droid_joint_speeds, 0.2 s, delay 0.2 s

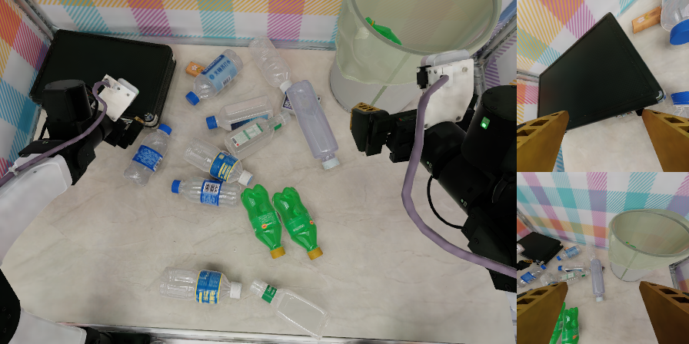R joints 16 78 84 -35 0 0, 399 -188 339, 83 25 -49, 29 -96 0, 93. L joints 2 106 66 -2 -1 38, 499 329 94, 73 5 -68, -37 -80 -46, 92. Camera 157 -6 753, 30 1 -95, 5 -100 0

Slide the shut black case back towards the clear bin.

[0.00, 0.00, 0.00, 0.00, 0.00, 0.00, 0.00, -0.07, 0.09, 0.13, -0.04, -0.11, -0.07, 0.00]
